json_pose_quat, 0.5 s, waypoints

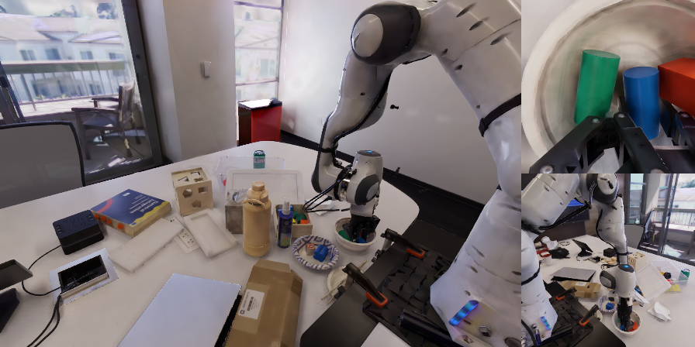R 314 -197 20, -8 -7 -99, -40 -91 10, 32. Camera 50 533 655, 65 -60 -47, -67 -74 2
{"arm": {"position": [0.314, -0.197, 0.020], "rotation": [0.044, 0.977, -0.205, -0.032], "gripper": 0.032}}

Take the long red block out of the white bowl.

{"arm": {"position": [0.314, -0.197, 0.024], "rotation": [0.045, 0.977, -0.206, -0.033], "gripper": 0.000}}
